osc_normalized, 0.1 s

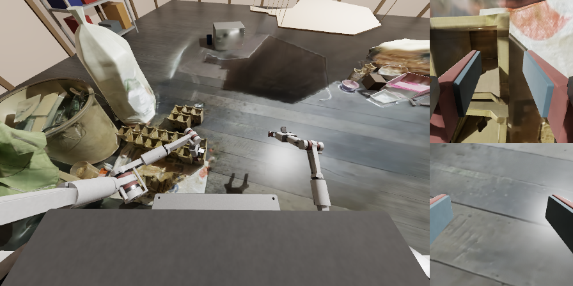R 712 -403 295, 75 0 -66, -1 -100 -1, 78. L 594 128 150, 5 -6 -100, -99 16 -6, 38. Base. Camera 117 0 1046, 56 1 -83, 1 -100 0

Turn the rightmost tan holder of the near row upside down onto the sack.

[0.000, 0.000, 0.000, 0.000, 0.000, 0.000, -1.00, 0.000, 0.011, -0.076, 0.005, 0.004, 0.003, 0.00, 0.000, 0.000, 0.000]
